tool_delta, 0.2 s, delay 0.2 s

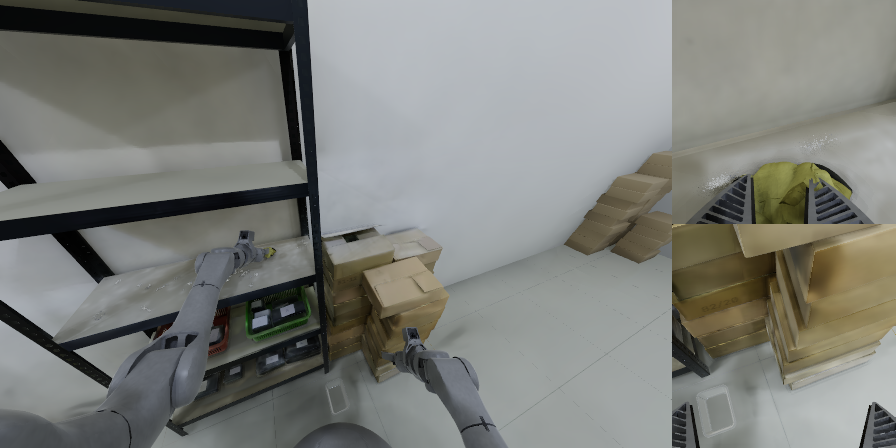R 249 854 378, 0 88 48, 100 0 -1, 119. L -356 606 728, -1 57 82, 100 0 1, 36. Base. Camera 636, 0 53 85, 100 0 0

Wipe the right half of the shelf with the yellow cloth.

R500500500500500500499 L495477494500500500499 B500500500
